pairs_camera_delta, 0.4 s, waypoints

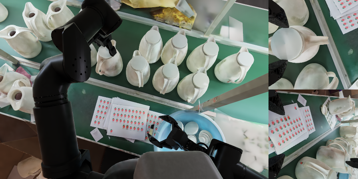R 90 172 827, -67 -32 67, 59 -78 21, 92. L -148 -205 887, 0 26 97, -78 -61 16, 77. Camera 1035, 0 -25 -97

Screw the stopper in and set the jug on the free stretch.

R: position x=+0 y=+0 z=+0 rotation rx=-0.2 ry=-0.1 rz=+0.2 | L: position x=-2 y=+1 z=+12 rotation rx=+0.2 ry=-0.3 rz=+0.2 grip=-18
